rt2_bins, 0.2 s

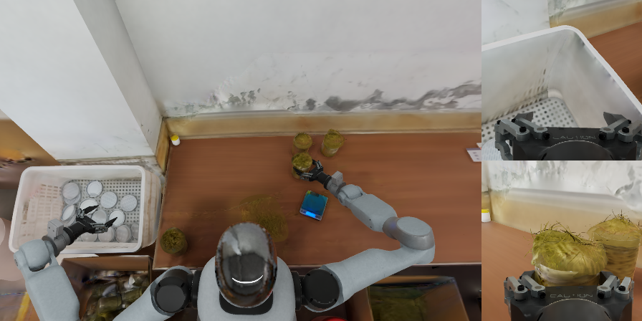R 611 -259 77, 73 62 -28, 65 -76 1, 84. L 305 569 197, 73 -38 -58, -49 -87 -4, 101. Camera -104 -5 1273, 52 3 -85, 2 -100 -2

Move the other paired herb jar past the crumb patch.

0 128 128 127 129 127 128 132 128 128 128 128 128 128 0
